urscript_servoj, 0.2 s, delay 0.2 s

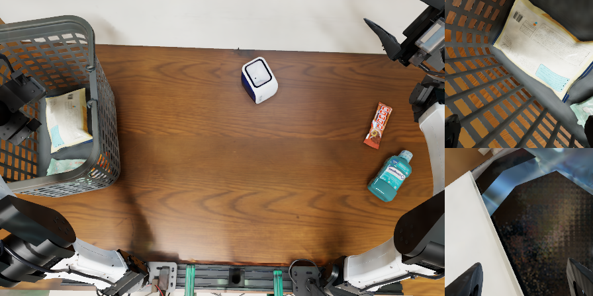R joints -18 106 89 67 -73 -9, 449 -215 489, 46 86 22, 35 -40 85, 59. L joints 40 105 102 -59 10 80, 358 519 243, 46 18 -87, -56 -70 -44, 88. Camera 69 44 819, 35 0 -94, 3 -100 1
servoj([-0.3074, 1.8442, 1.5593, 1.1737, -1.2805, -0.1629]) # right
rq_move(99) # right
servoj([0.7053, 1.8382, 1.7838, -1.0352, 0.1735, 1.3913]) # left
rq_move(24) # left

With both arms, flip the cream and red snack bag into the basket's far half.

rq_move(97) # right
servoj([0.7058, 1.8298, 1.8128, -1.0480, 0.1897, 1.3495]) # left
